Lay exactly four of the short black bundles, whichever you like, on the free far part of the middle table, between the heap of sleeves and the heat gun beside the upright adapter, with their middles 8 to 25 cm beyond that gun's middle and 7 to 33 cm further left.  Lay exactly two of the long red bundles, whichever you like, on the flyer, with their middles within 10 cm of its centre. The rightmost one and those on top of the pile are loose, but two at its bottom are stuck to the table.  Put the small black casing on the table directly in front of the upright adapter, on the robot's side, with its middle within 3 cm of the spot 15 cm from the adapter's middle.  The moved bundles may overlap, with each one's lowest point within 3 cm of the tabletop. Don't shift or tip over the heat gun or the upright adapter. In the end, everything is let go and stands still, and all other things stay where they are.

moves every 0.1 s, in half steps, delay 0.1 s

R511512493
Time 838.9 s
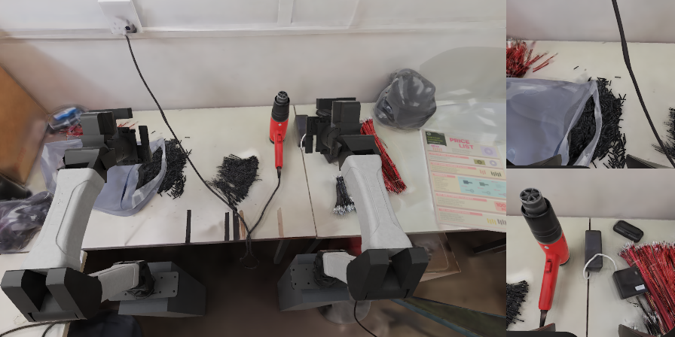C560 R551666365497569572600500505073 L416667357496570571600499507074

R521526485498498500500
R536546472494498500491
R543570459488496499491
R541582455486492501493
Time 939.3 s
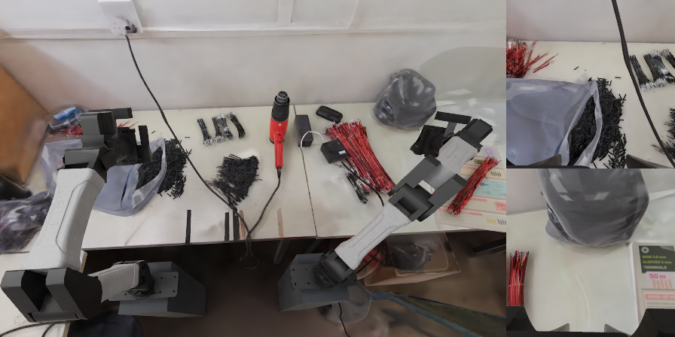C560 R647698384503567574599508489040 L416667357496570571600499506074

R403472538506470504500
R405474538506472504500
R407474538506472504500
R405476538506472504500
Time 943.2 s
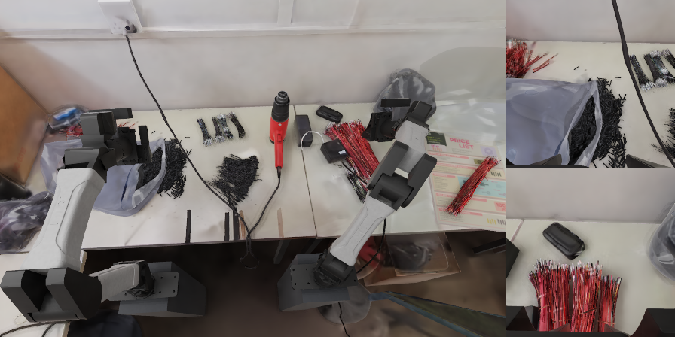C560 R609701402476564573597514519040 L416667357496570571600499506074

R487540517
R493544510492502505500
R498546504492504505500
R502542502494504504500
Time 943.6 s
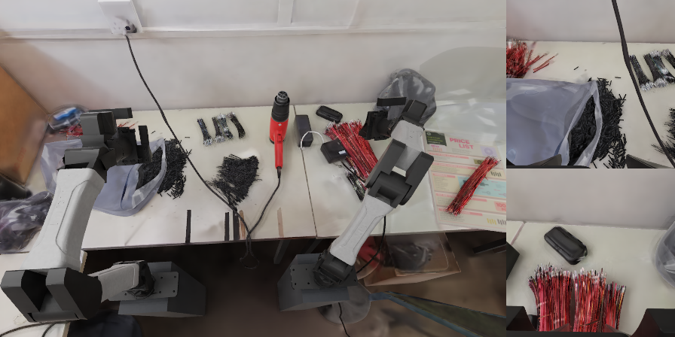C560 R607704405475564573597514521040 L416667357496570571600499506074

R502536502
R500540498494502502500
R498546496492502503500
R498548496492502503500
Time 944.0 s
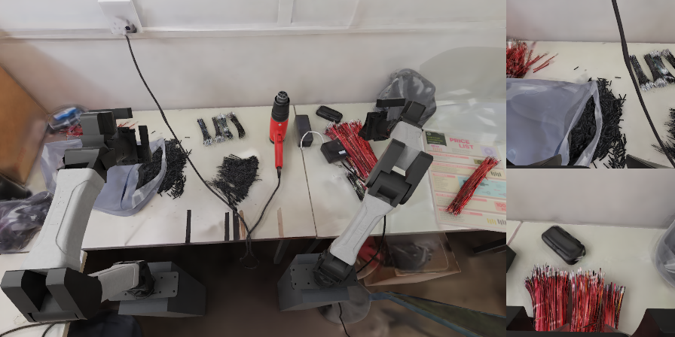C560 R607705406476563574597513521040 L416667357496570571600499506074

R498544496492502503500
R498538494494502504500
R498532496494502502500
R498530496494502502500
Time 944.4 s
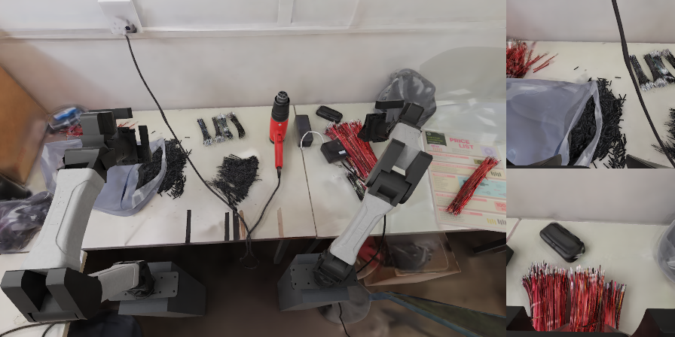C560 R607707406475563573597514521040 L416667357496570571600499506074

R500528496494502502500
R500528496494502502500
R500526496494502502500
R500518498
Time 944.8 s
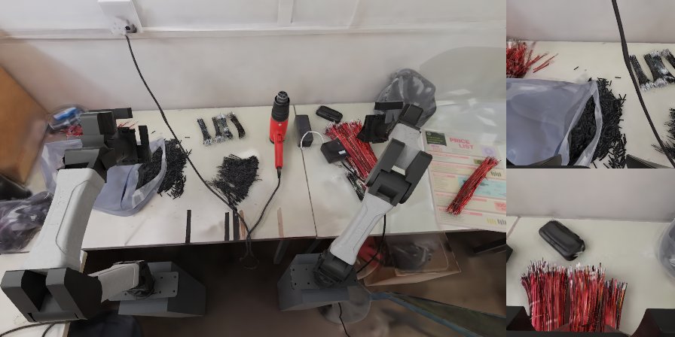C560 R607709405475564573597514520040 L416667357496570571600499506074

R500508500
R500508500
R500508500
R500508500
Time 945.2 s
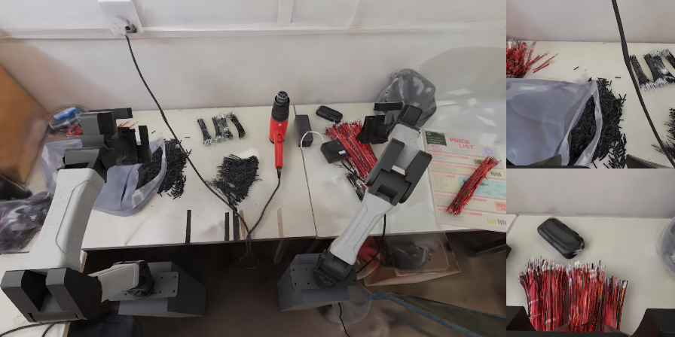C560 R607710405475565572597515520040 L416667357496570571600499506074

R500506500
R500506500
R500506500
R500506500
R500506500
R500506500
R500504500
R498504500
R498504500
R498504500
hold
R498504500
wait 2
R500504500500500500460
R500504500500500500460
R510506499498502496474
R510504497498502494482
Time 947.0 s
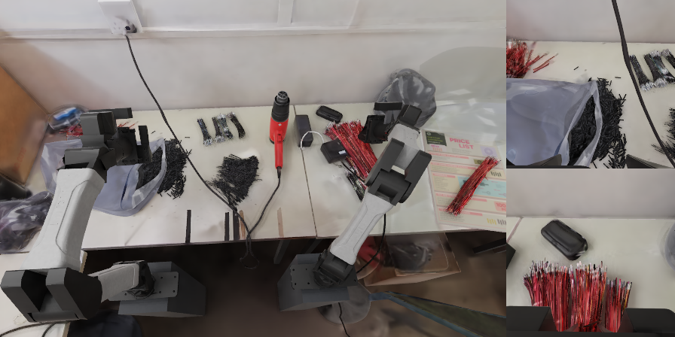C560 R606709405473564572596517520019 L416667357496570571600499506074

R508502497498502496482
R510502497498502496482
R514488497498502494490
R518474497499502490490
R524454496499502488490
R530436496501502486490
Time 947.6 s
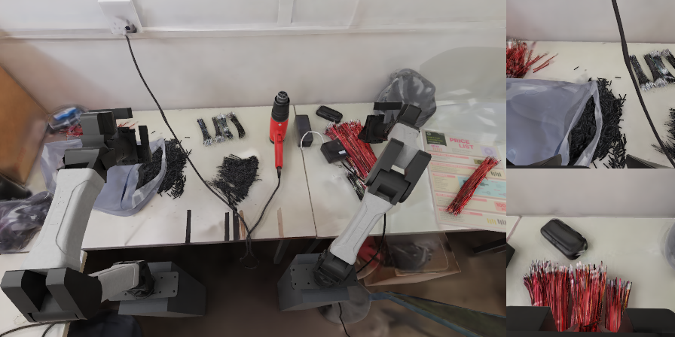C560 R606709405474565571597517520019 L416667357496570571600499506074

R536418498505502484490
R542398507511500483490
R537400514515500485490
R531410518519498487490
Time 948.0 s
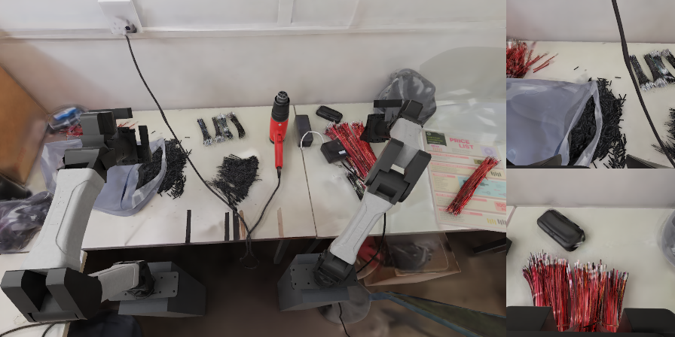C560 R608707403477571566597515518018 L416667357496570571600499506074

R521428511517498491490
R518436507514498493490
R517436509516500493490
R517434509516500495490
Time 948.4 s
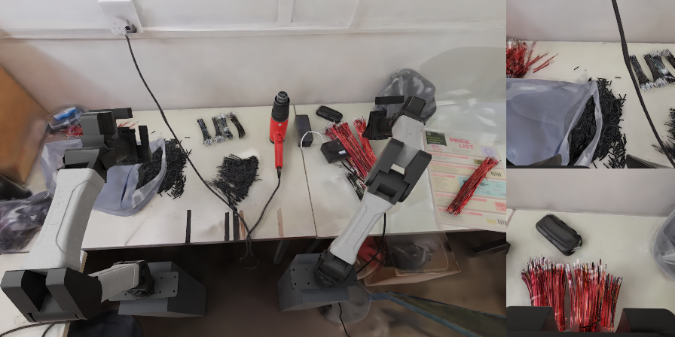C560 R609705404478571567597512519018 L416667357496570571600499506074

R513438509516500495490
R513440509514500495490
R510446505512498497490
R504454506510498497490
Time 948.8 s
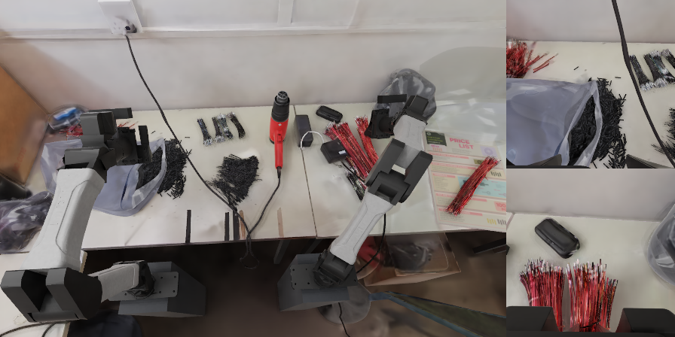C560 R610702405479570569598510519018 L416667357496570571600499506074

R498470504506498498490
R496490500
R496506498
R496510498
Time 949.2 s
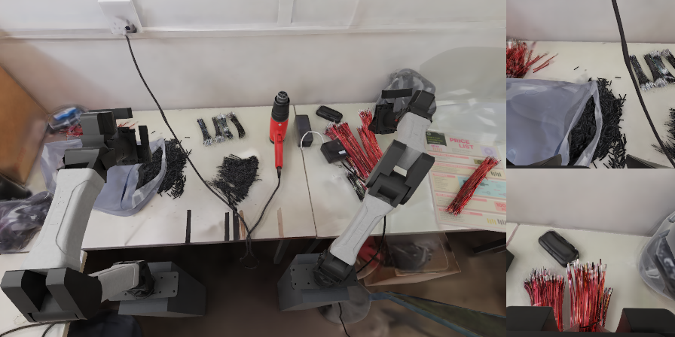C560 R611696406480566572598508520018 L416667357496570571600499506074

R496510498
R498510498
R498510500
R498510500
R498510500
R498508500
R500508498
R500508498
R519508487500508500490
R539508479500514498490
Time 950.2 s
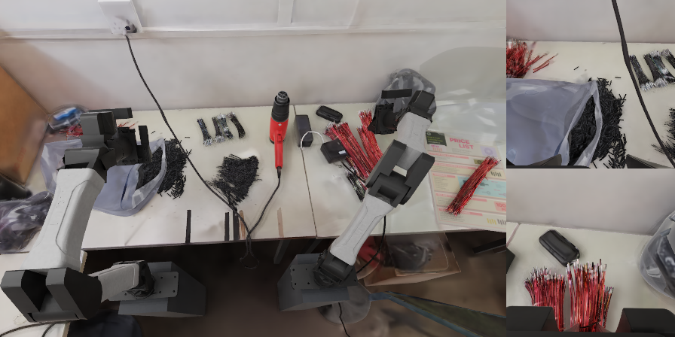C560 R611696405480567572598508520018 L416667357496570571600499506074

R563510462500522498490
R580508449498530498490
R586500444498534498490
R584490445500534496490
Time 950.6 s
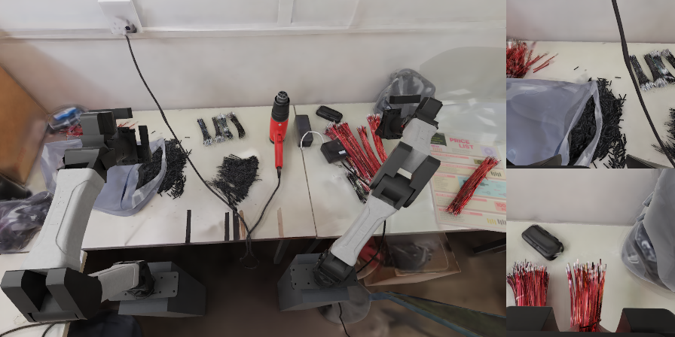C560 R620699401487567573599507511018 L416667357496570571600499506074

R580484449502534494490
R578486449502534496490
R580490449500536496490
R582494449500536498490
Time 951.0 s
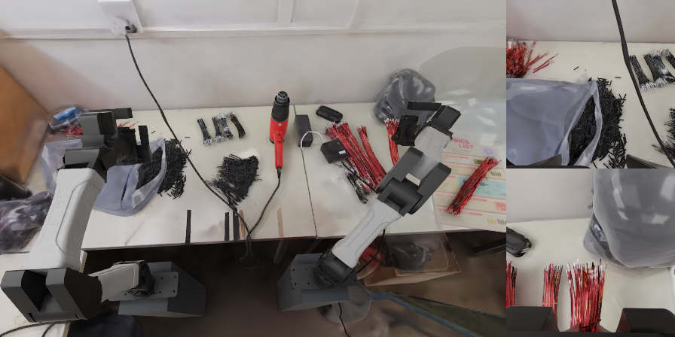C560 R633698395501565576600504496018 L416667357496570571600499506074

R581496451502536498490
R583498453502536498490
R583504455502536498490
R583508457502536498490
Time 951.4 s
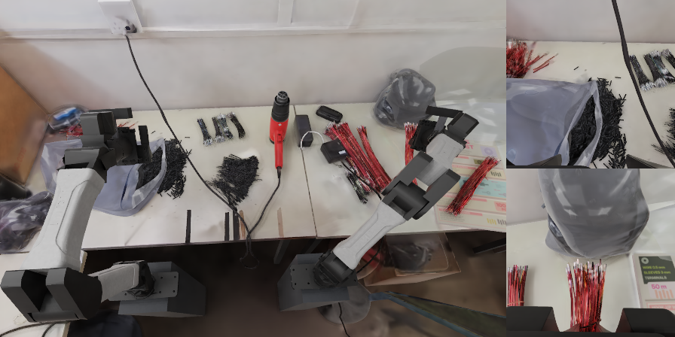C560 R647697389515564576598501480018 L416667357496570571600499506074

R587514462502538498490
R589520464502538500490
R594526468502538500490
R598530472504538500490
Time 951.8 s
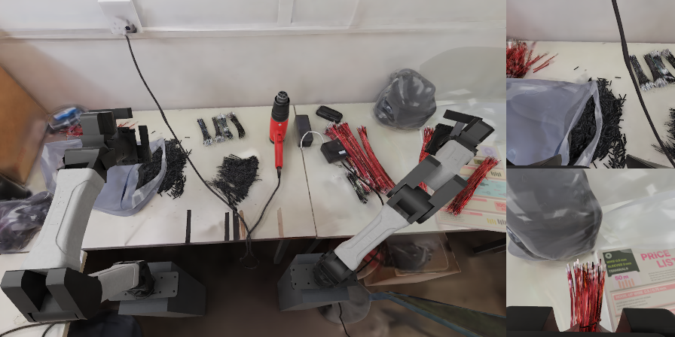C560 R660695383529561574593499464018 L416667357496570571600499506074

R600528475506540498490
R600524477506540498490
R600522477506540498490
R602522479508540499490
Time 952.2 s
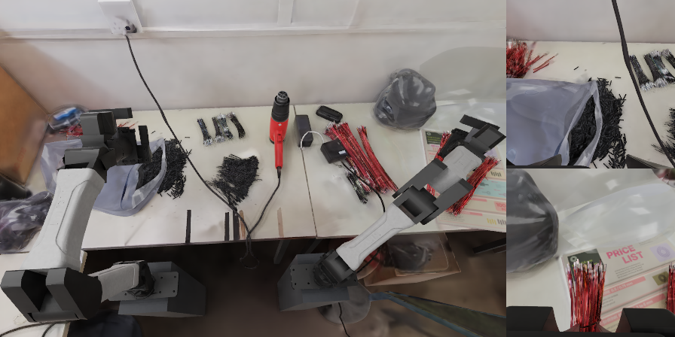C560 R674697380543557570586498448018 L416667357496570571600499506074

R602524477508540499490
R602526477508540499490
R600532477508540499490
R598538476508538499490
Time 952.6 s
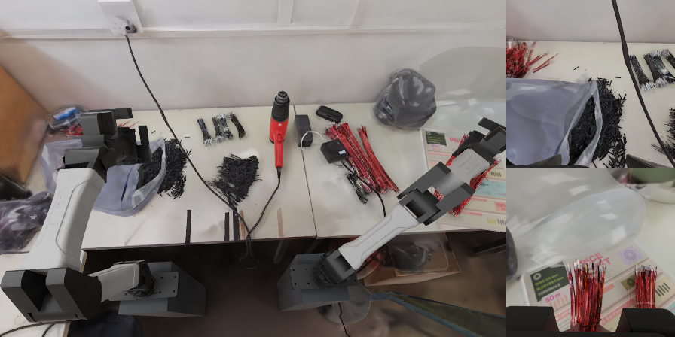C560 R689698378557553563575498434017 L416667357496570571600499506074

R567536480506528500490
R553550481504524502490
R545556487502520502490
R545562489502518500490
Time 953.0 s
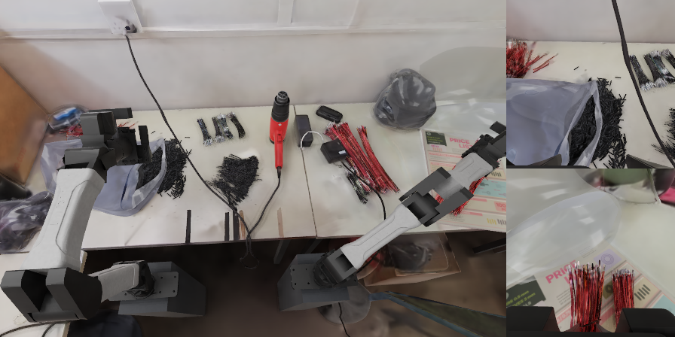C560 R699701377565550557566499425017 L416667357496570571600499506074

R533554488502514502490
R527550488502510502490
R523544489502508502490
R523542491502506500490
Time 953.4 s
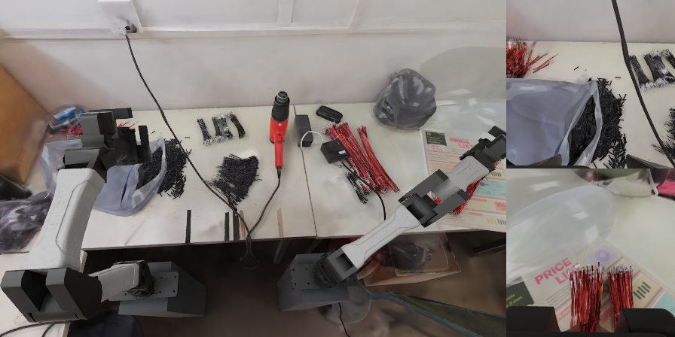C560 R702706377567550555564500423016 L416667357496570571600499506074

R518544493500506500490
R518544493
R517542491
R517542491
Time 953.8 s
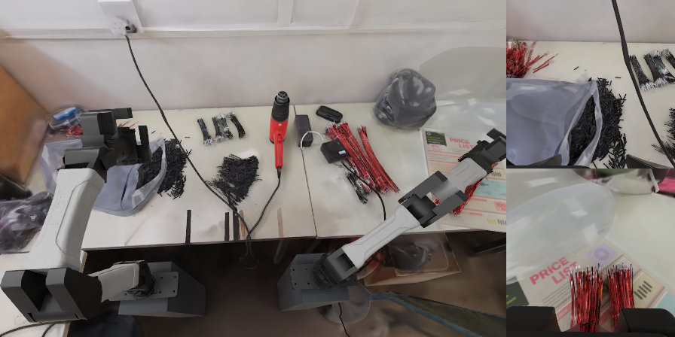C560 R703709377567549555564500423016 L416667357496570571600499506074

R517542491
R515538491
R513534489500506502523
R513528489500506502523
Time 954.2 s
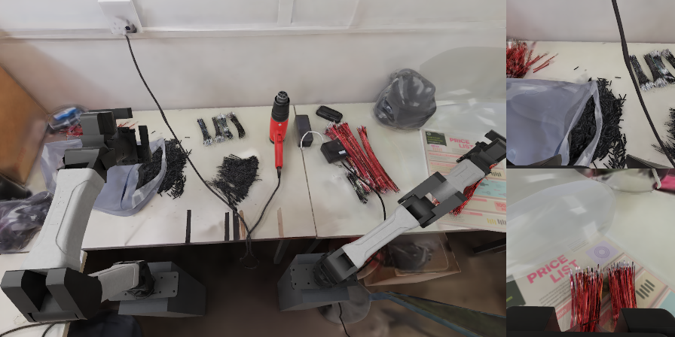C560 R704712377567549555563500423016 L416667357496570571600499506074

R513526489500506500521
R511530489
R509536487498506504500
R505540486498504506500
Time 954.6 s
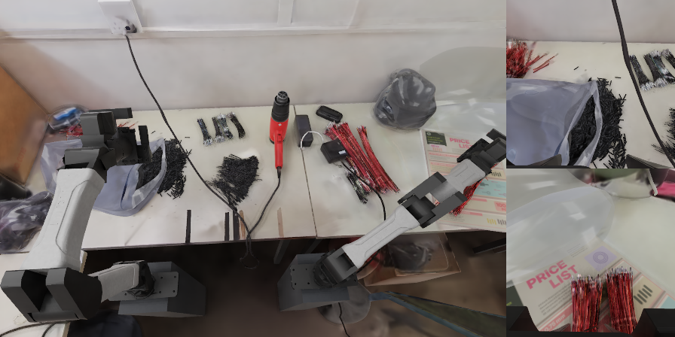C560 R705710378569547555563500422038 L416667357496570571600499506074

R503534490498504506500
R500516494
R498498500
R500490504
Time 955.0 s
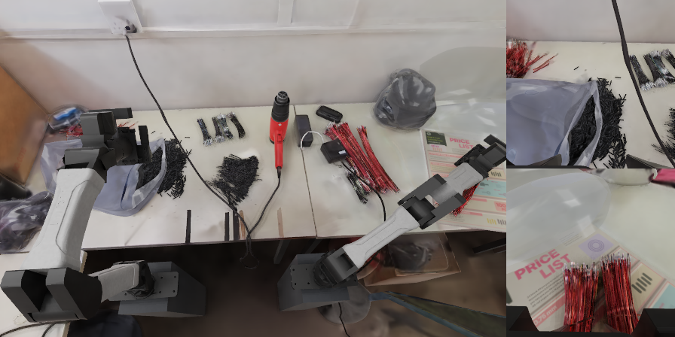C560 R706716376568550553561500421038 L416667357496570571600499506074

R500490504
R500490502
R500490504
R500492502
R500492502
R500492502
R500492502
R500492502
R500492502
R500492502
R500492502
R500492502
R500492500
R500472500502500496500
R498450498504500494500
R496428498505500492500
R494408498507500492500
R482406499507494490500
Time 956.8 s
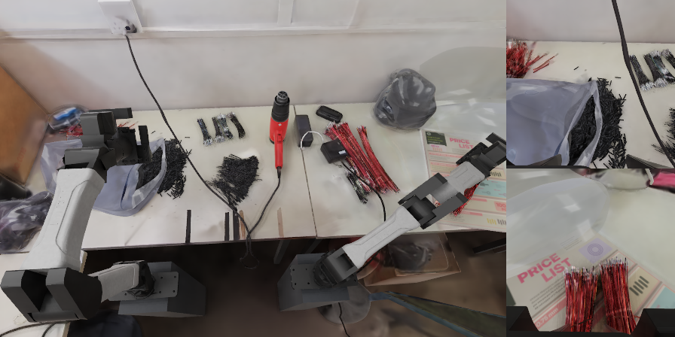C560 R706711376569548554561500421038 L416667357496570571600499506074

R466418500504490494500
R439452506500482498505
R421478513496474502505
R409498516494468504507
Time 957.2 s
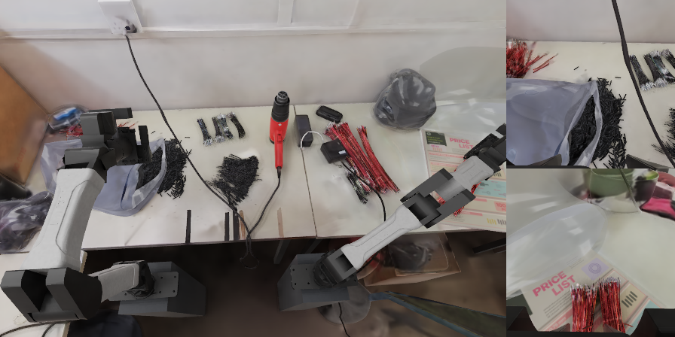C560 R702697374570544556562499422041 L416667357496570571600499506074

R400502525494464504500
R396498531494462502506
R396492531494460500500
R398486527494460498506
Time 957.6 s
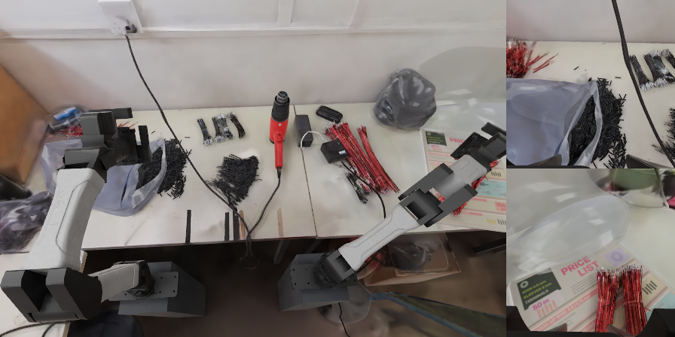C560 R689698376561548563573499431047 L416667357496570571600499506074

R400484525494460498500
R400488523496460500506
R398492523496460500500
R394496521494460502506
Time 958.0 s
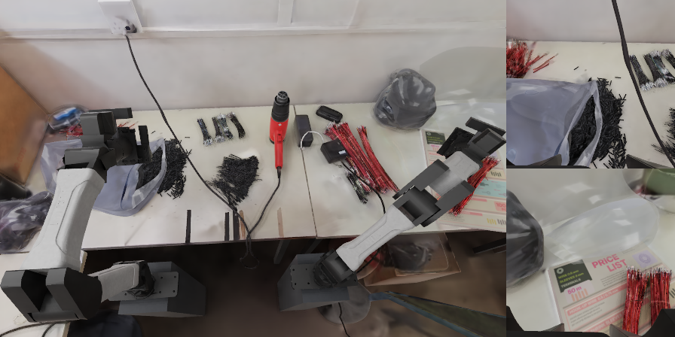C560 R675695379550549572583497444054 L416667357496570571600499506074

R392500521494460502500
R392498523494460502506
R392500523494462502500
R394500523494462500505
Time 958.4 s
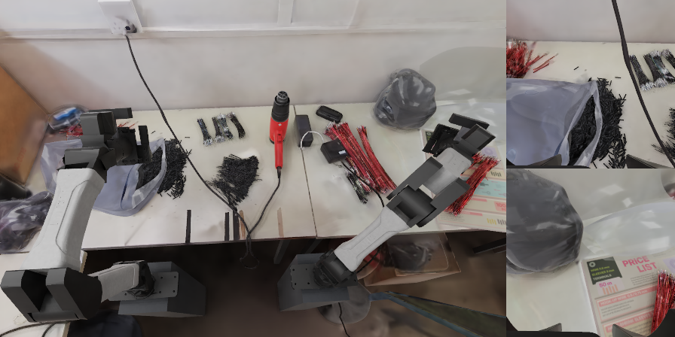C560 R661693383537551577591496459060 L416667357496570571600499506074

R394502523494462500500
R396502523494460500505
R398504523496460500500
R400504527496460500505
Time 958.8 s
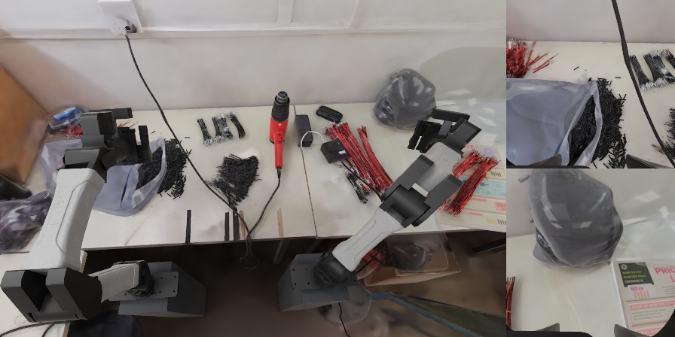C560 R647692387524554581597495475065 L416667357496570571600499506074

R398506527496462500500
R398506531496462500505
R400508531496462500500
R404508534498462500500
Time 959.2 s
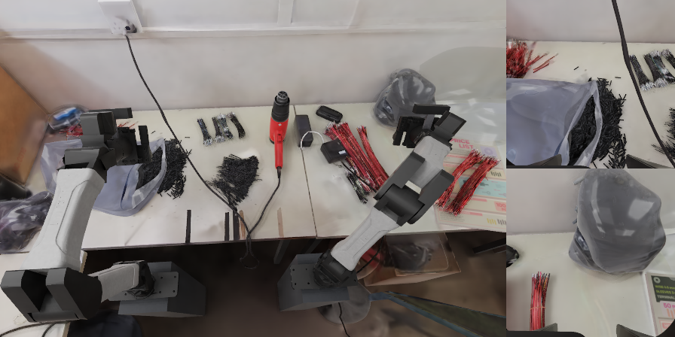C560 R634691393510556583599494492069 L416667357496570571600499506074

R407506536498462498500
R411504542500462498500
R417502549500462496500
R424498557504464496500
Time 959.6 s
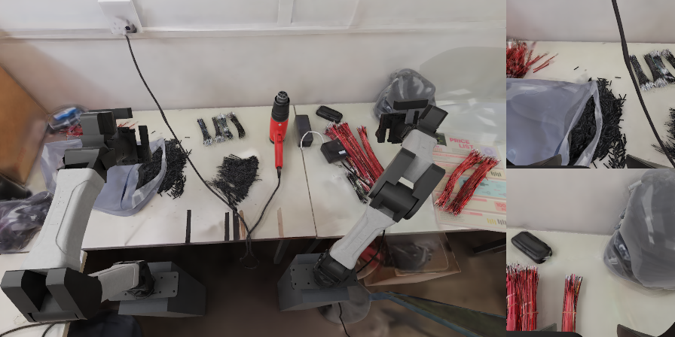C560 R620692398496558582599494509070 L416667357496570571600499506074

R428508563504464496500
R430528562500464498500
R430542562496464500500
R432542564496464500500
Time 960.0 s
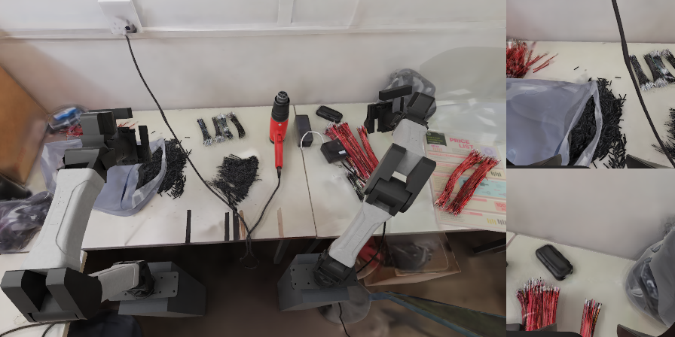C560 R610689408485556582596490525070 L416667357496570571600499506074

R435536568500464498500
R435532568502466496500
R436532566502466498500
R438534560500466498500
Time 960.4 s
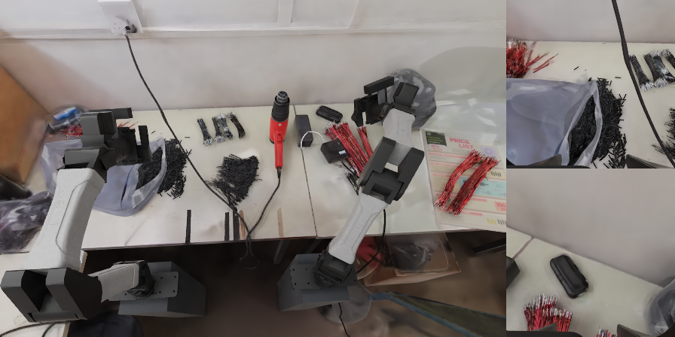C560 R601691419474556578591488539070 L416667357496570571600499506074

R446536555500470498500
R453534545500474498500
R468532528500480500500
R470532524500484502500
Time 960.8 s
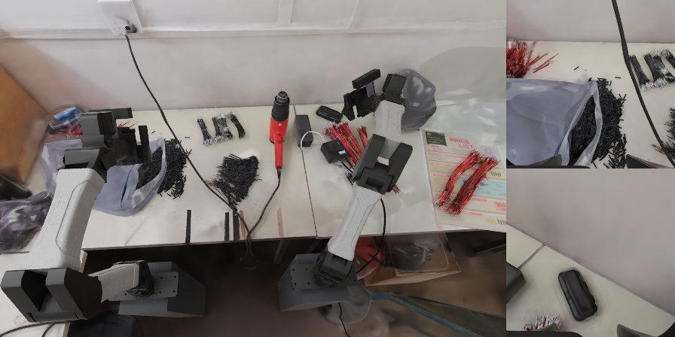C560 R594692427465557575585486550070 L416667357496570571600499506074

R474532522498484502500
R472534522498484502500
R469536520498484502500
R471538516498486502500
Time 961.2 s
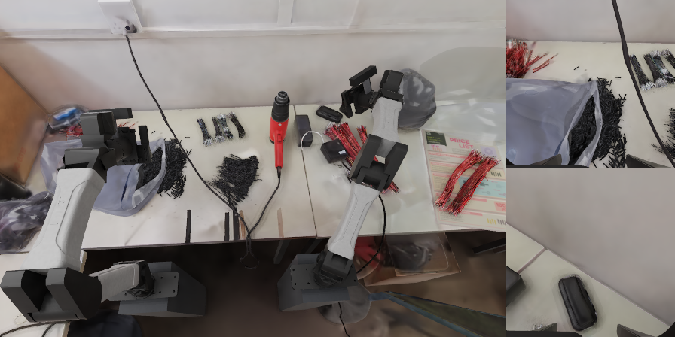C560 R592692431463557573583485554070 L416667357496570571600499506074

R473536516498486502500
R475536516498488504500
R475536516498488504500
R477536511496490504500
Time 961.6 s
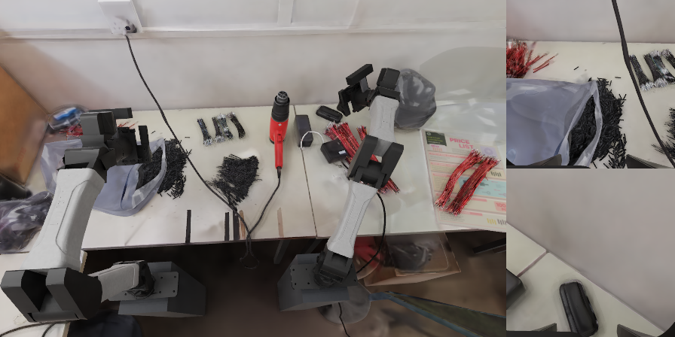C560 R590692433460556573581484557070 L416667357496570571600499506074

R480536505496490504500
R484536503496492504500
R486534503498492504500
R486536501496492504500
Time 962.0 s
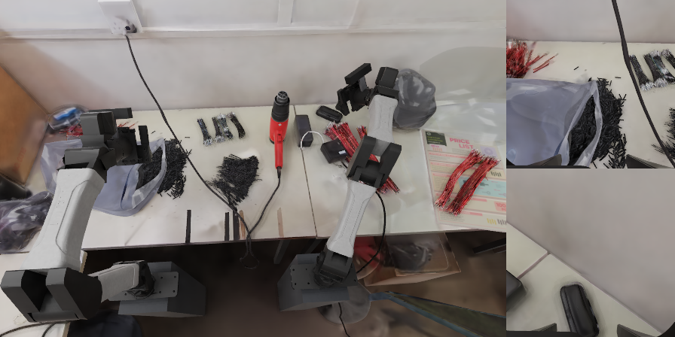C560 R589692434460556572580484558070 L416667357496570571600499506074

R486536501496492504500
R488532501496494504500
R490520501
R494504502
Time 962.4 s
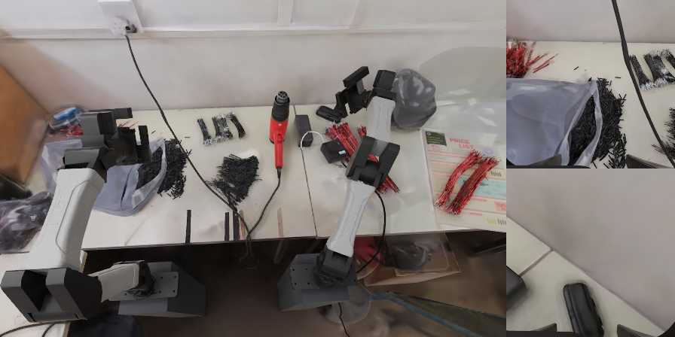C560 R588697434457557570579486560070 L416667357496570571600499506074

R498494502
R500492500
hold
hold
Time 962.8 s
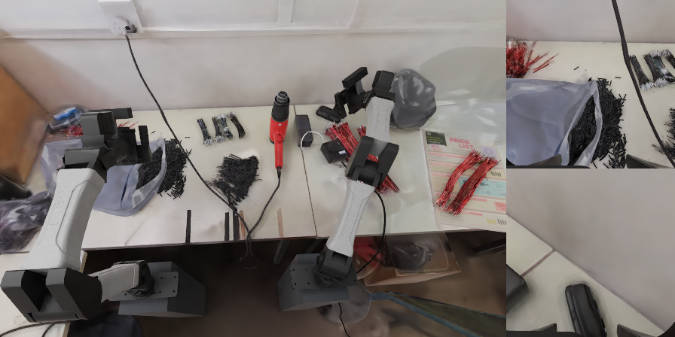C560 R587697434456557569578487561070 L416667357496570571600499506074

R491512513
R480526527502500500500
R469544540
R465562542
R476556528496504502500
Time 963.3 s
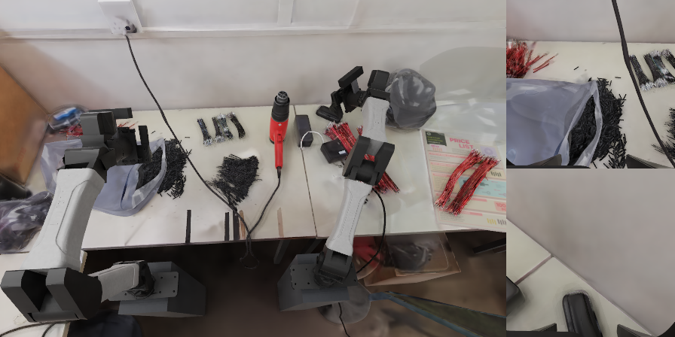C560 R583700439455555570577484562070 L416667357496570571600499506074

R491552517494508500500
R501542512494508498500
R505546510494510498500
R506546506494508500500
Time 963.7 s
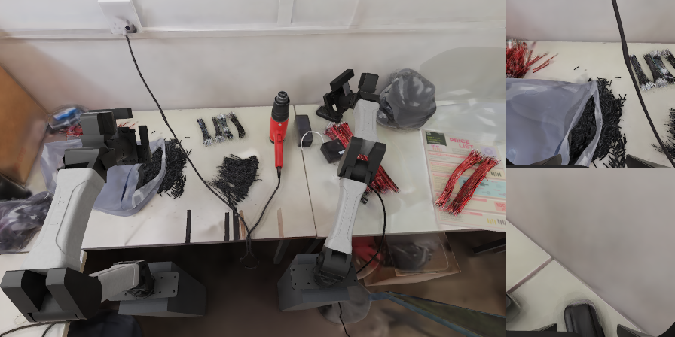C560 R580706442454555570576484563070 L416667357496570571600499506074

R502544502492508499500
R502546498490506499500
R502548498490506499500
R504548498490506497500
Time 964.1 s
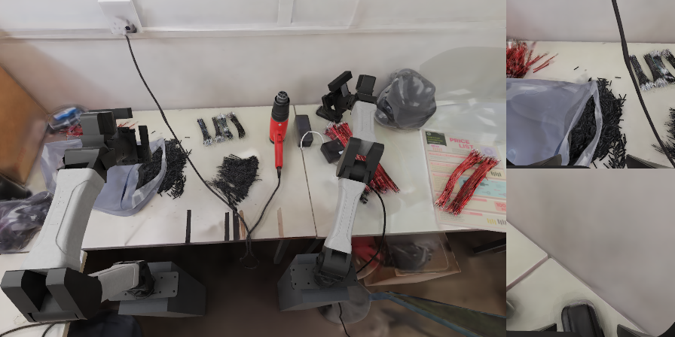C560 R579709443455556570577484562070 L416667357496570571600499506074

R504538498492506497500
R504530500494506498500
R504526502496506498500
R506524500496506498500
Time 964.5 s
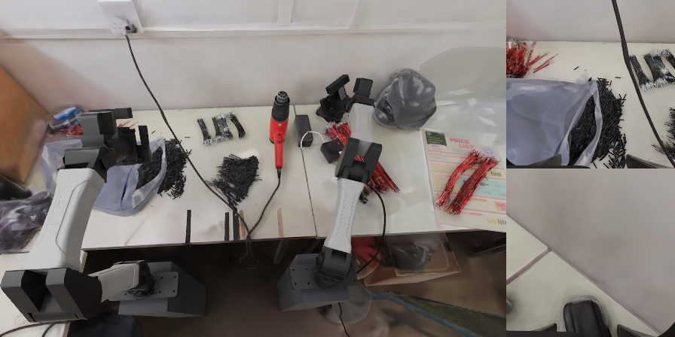C560 R579713443456558568577486562070 L416667357496570571600499506074

R506524498496506498500
R506528496494506500500
R505528492492504499500
R503528492492504499500
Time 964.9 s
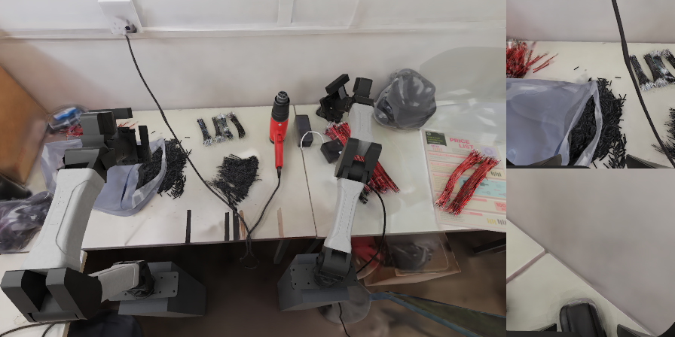C560 R579713444457557570577484561070 L416667357496570571600499506074

R503526492492504499500
R500524494494504502500
R500520494494502502500
R498512496
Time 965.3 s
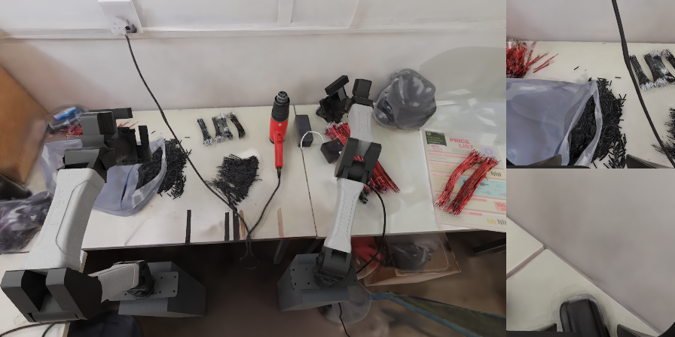C560 R580715443458559569578485561070 L416667357496570571600499506074

hold
R502490504
R502490504
R500490504
